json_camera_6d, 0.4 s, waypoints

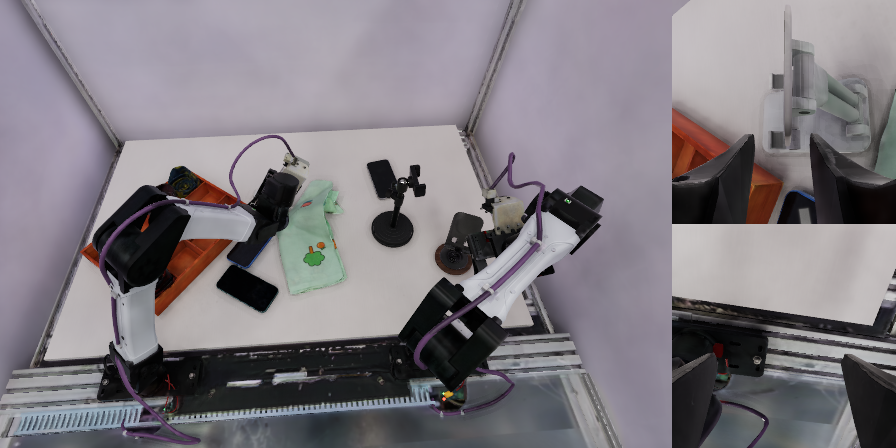R 321 108 734, -8 28 96, 98 -17 14, 86. L -172 -83 976, -12 -53 84, 85 39 36, 37. Camera 835, 0 -58 -82
{"right": {"position": [0.321, 0.108, 0.734], "rotation": [-0.205, -0.944, 0.259, 0.975, -0.174, 0.137], "gripper": 0.086}, "left": {"position": [-0.172, -0.083, 0.976], "rotation": [0.518, -0.755, -0.402, 0.847, 0.387, 0.365], "gripper": 0.037}}

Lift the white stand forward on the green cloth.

{"right": {"position": [0.321, 0.108, 0.734], "rotation": [-0.205, -0.944, 0.259, 0.975, -0.174, 0.137], "gripper": 0.086}, "left": {"position": [-0.169, -0.089, 0.980], "rotation": [0.518, -0.745, -0.420, 0.849, 0.390, 0.355], "gripper": 0.036}}
